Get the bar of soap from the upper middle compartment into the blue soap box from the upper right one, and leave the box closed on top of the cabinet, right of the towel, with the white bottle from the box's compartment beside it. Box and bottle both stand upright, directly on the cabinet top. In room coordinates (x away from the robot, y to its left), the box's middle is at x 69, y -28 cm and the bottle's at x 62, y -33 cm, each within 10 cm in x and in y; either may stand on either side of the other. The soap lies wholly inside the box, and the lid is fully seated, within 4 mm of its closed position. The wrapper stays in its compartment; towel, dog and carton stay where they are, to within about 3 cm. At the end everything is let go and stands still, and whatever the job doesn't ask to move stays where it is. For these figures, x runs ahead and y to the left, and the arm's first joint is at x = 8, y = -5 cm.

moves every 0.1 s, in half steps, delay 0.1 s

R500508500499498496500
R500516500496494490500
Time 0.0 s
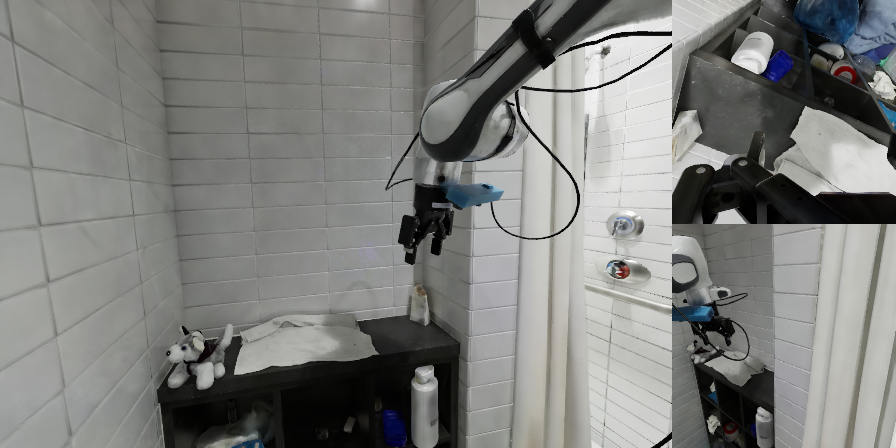C506 R546537394493598519419506441088e605436282

R500536500493488480500
R499550501488482468500
R498568507484474455500
R498580513482470447500
R496590520481466442494
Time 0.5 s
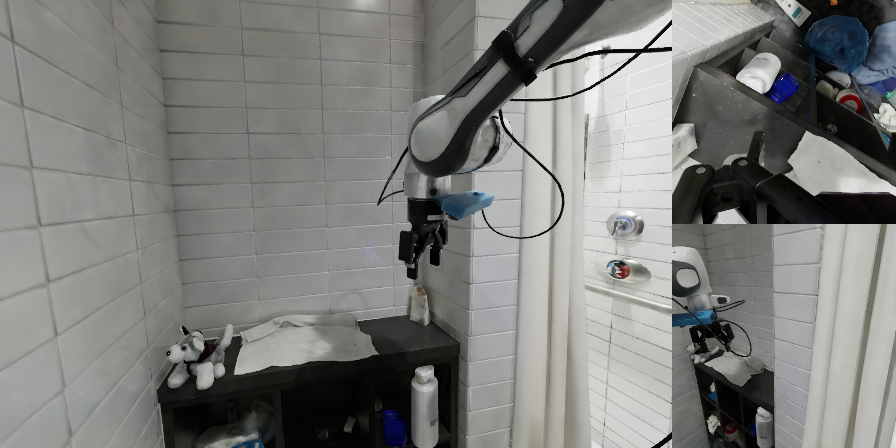C506 R547545393506599514426514434088e600436289

R494594524481466442494
R496594528482466441494
R496592528484466440500
R495592531487466440500
R494590532488466438500
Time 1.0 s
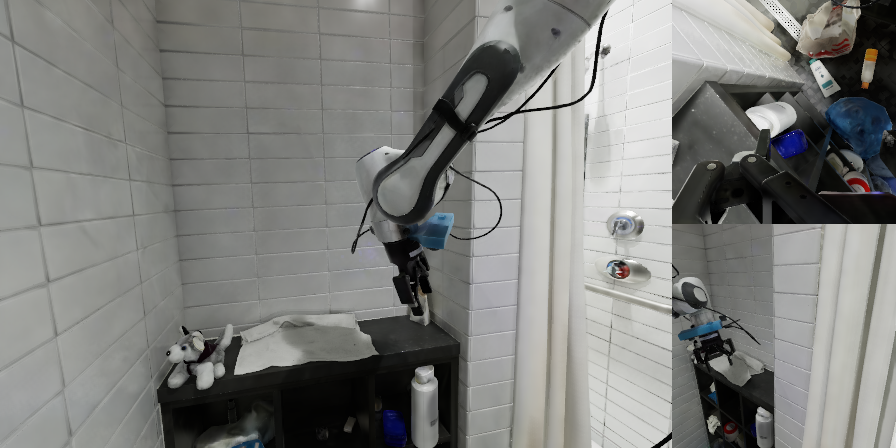C506 R548562394539592508452528416080e584437309

R495590534491466439500
R494590535494466439500
R494590538495464440494
R495590539498462440494
R495590542499462442494
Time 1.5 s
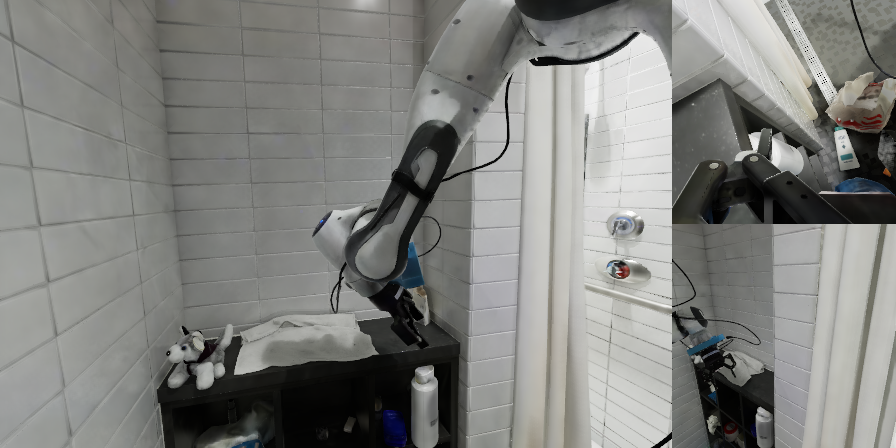C506 R549580398567572515487532406076e567448327

R496590544502460442500
R497590545502460442500
R499590549505458442500
R500590551506456444500
R500588554507454445500
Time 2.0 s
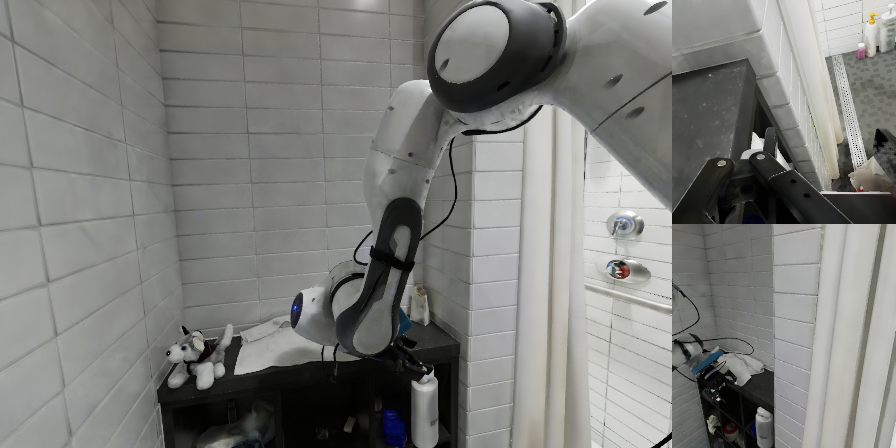C506 R550597403582546535524528407072e549466338

R500588554509452447494
R498586555509450447494
R497586556509450450495
R497584556510448451500
R497576554510452457500
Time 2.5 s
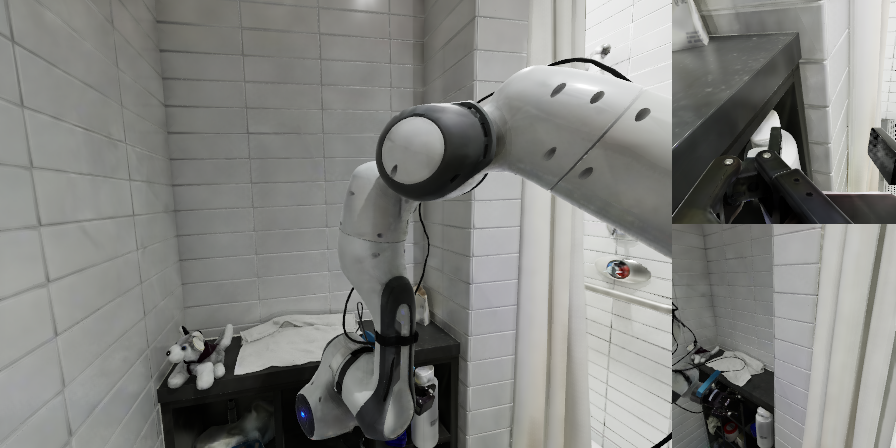C506 R552615410577520560558515420065e534489341

R496568552511454461500
R493554546509460468500
R491544541509466474500
R490530531508474482500
R487518525508480488500
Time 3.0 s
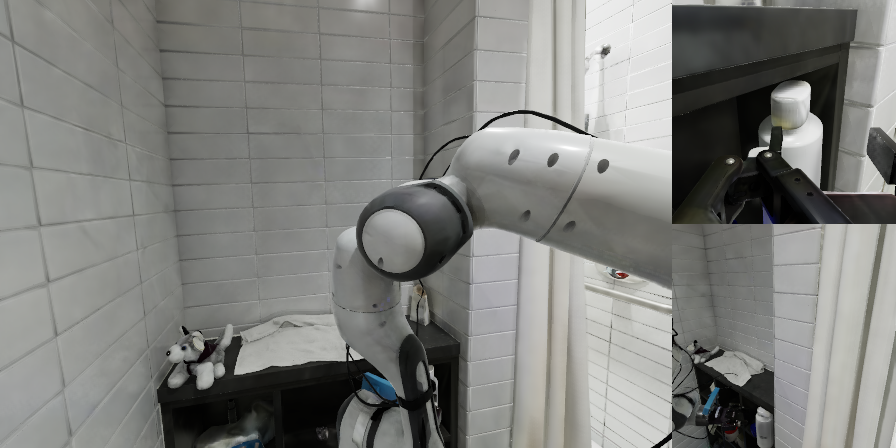C506 R554628417562503578578501438064e527508339

R488506519507486493500
R488498513506492498500
R488492511504494499500
R490490509504494499500
R491490508504494499500
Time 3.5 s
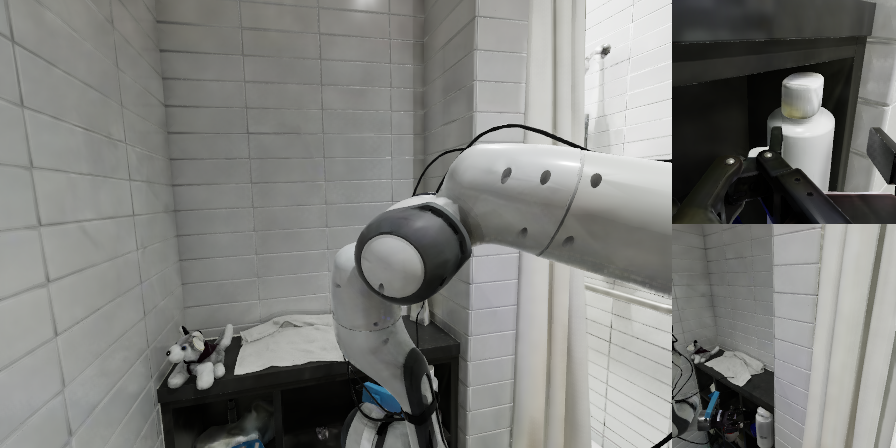C506 R553631419558500581581499442064e526514338

R493492507504496499500
R496494504
R496496501
hold
hold
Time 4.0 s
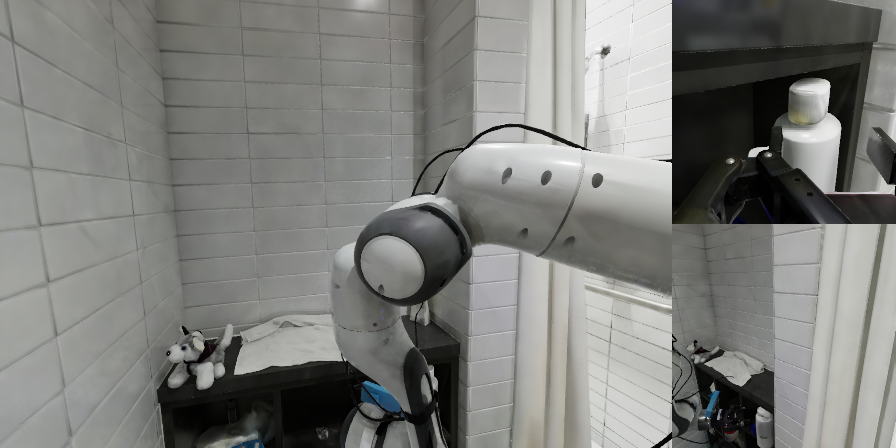C506 R552630419557499582582499443064e526514337

hold
hold
hold
hold
hold
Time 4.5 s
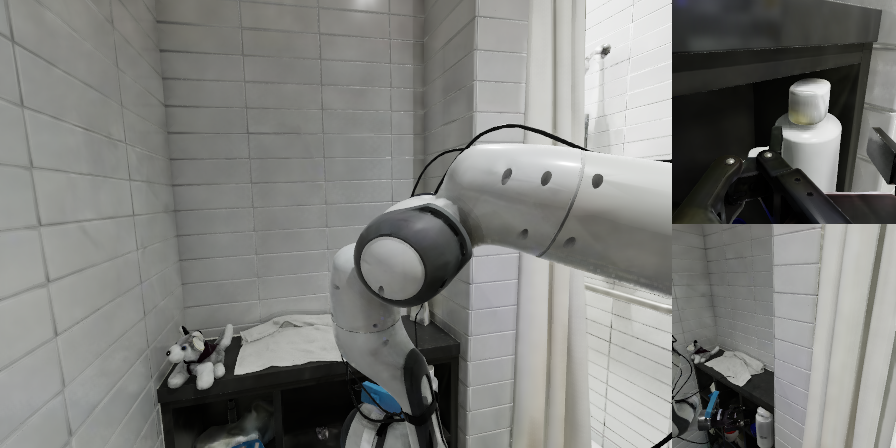C506 R552630419556498583583500444064e526514337

R506498516
R509496532
R521494556
R530498573
R542506578
R551514578493502504500
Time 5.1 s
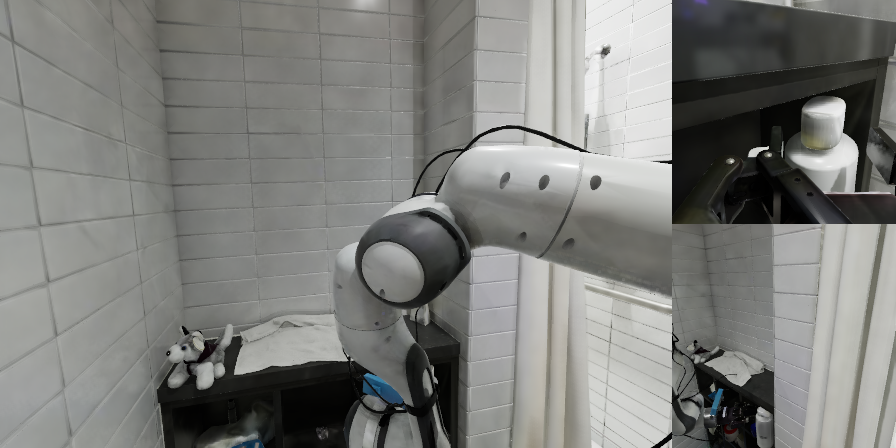C506 R554627427555495583583501445064e527514339

R553518560491504502500
R550518541491504502500
R533518519491502502500
R517518507493502504500
R506516500493502504500
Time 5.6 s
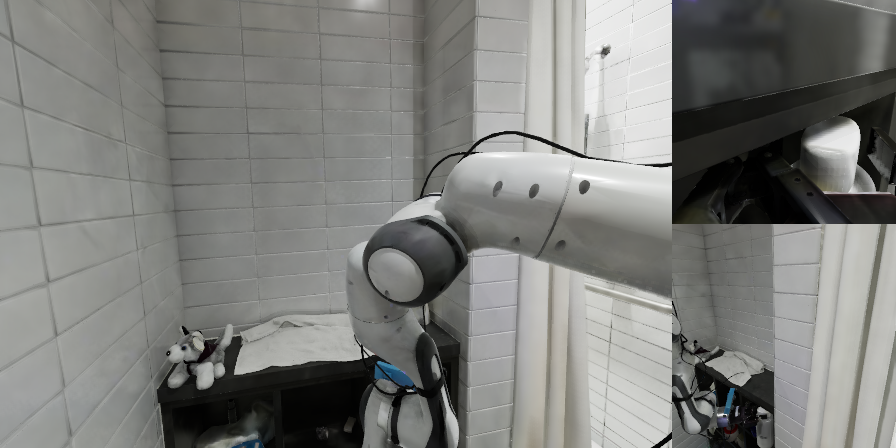C506 R562627437556495583583500444064e530515344

R501516499493502504500
R501516499493502504500
R503516500493502504500
R503512500494502502460
R504506502497502503460
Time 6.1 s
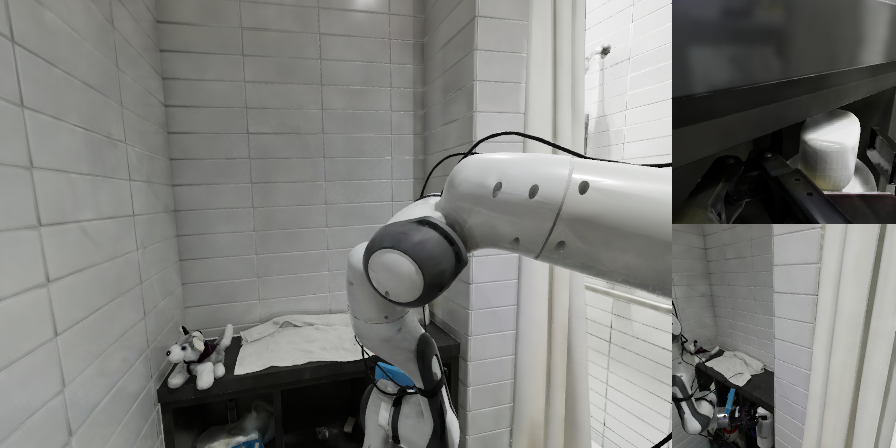C506 R562628436556497583583500444063e530516344

R504502502499502501460
R504500502499502501460
R503500500499502501460
R501500499499500501460
R500500500499500501460
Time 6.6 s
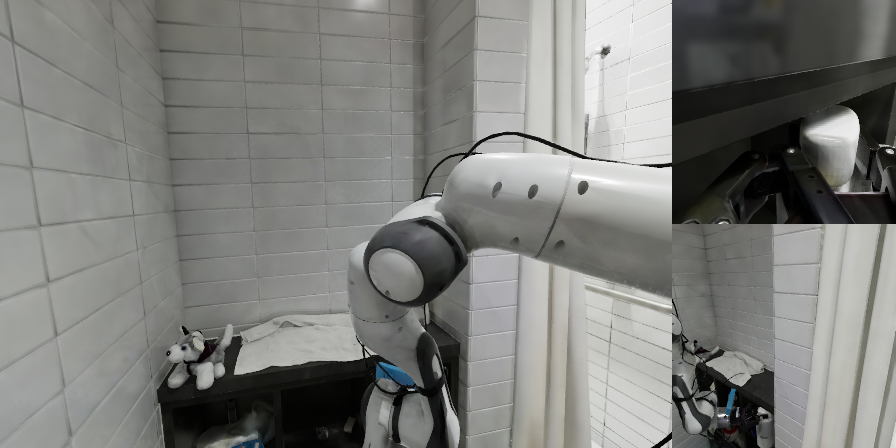C506 R563629437556498583583500444041e531516344

R500500500497500500460
hold
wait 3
R499490496
R496480493
R496480493
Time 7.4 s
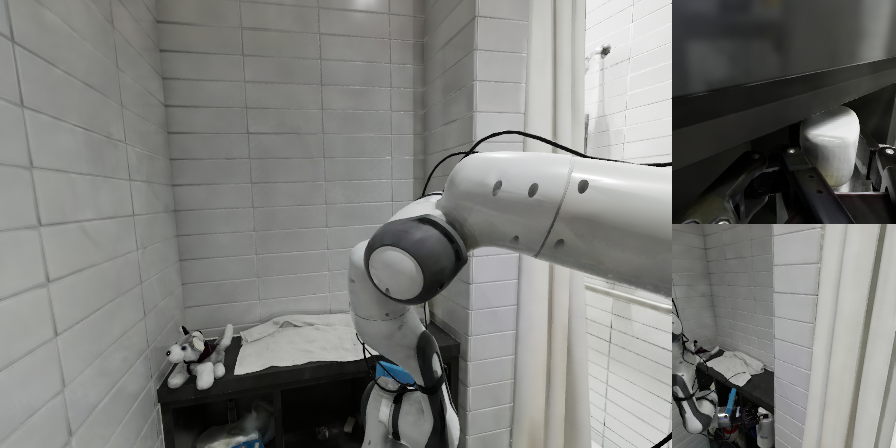C506 R563629437556499583583500444041e531515345

R498480494
R498480494
R499480496
R493480477
R488480460
